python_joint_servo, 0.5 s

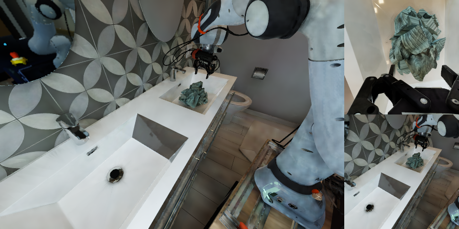R joints 15 30 -46 -98 30 120 42, 619 -258 93, 8 2 -100, 99 12 8, 87. Camera 124 445 446, 58 -50 -65, -66 -75 0
arm.servo_j([0.261, 0.528, -0.798, -1.717, 0.529, 2.097, 0.732])
arm.gripper.move(0.087)

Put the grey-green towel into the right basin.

arm.servo_j([0.353, 0.355, -0.916, -1.777, 0.401, 2.015, 0.763])
